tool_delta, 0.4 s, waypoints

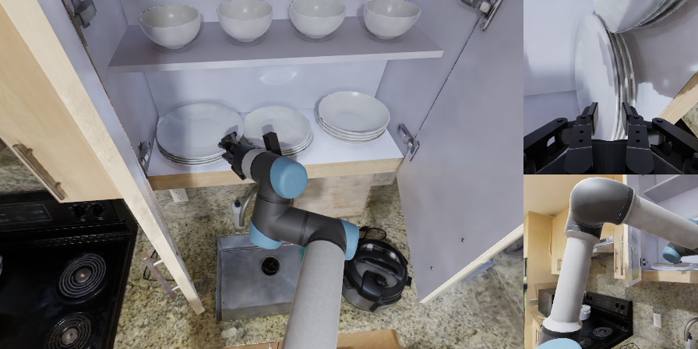R -100 552 569, -55 43 72, 26 90 -34, 28. Camera 1432, 0 75 66, 100 0 0

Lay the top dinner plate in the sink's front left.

R508497520501497499501
